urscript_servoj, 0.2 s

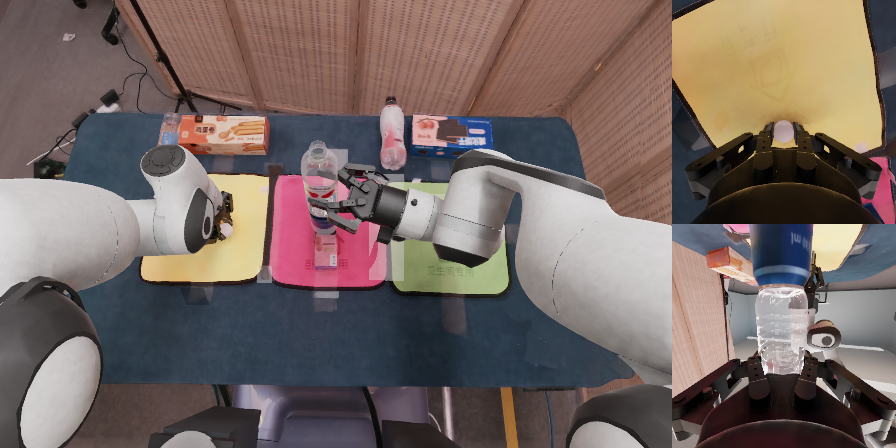R joints -18 22 23 -131 101 103 -19, 532 24 242, 21 98 4, -98 21 1, 50. L joints -4 24 6 -134 -6 158 -111, 509 271 19, 0 0 -100, 95 -30 0, 30. Camera 241 -27 842, 34 3 -94, 8 -100 0
servoj([-0.3215, 0.3905, 0.3981, -2.2903, 1.7632, 1.7895, -0.3304]) # right
rq_move(105) # right
servoj([-0.0769, 0.4150, 0.0995, -2.3437, -0.1072, 2.7554, -1.9367]) # left
rq_move(165) # left

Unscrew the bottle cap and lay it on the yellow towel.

servoj([-0.3215, 0.3906, 0.3981, -2.2901, 1.7618, 1.7895, -0.3304]) # right
rq_move(88) # right
servoj([-0.0769, 0.4150, 0.0992, -2.3437, -0.1086, 2.7556, -1.9367]) # left
rq_move(102) # left
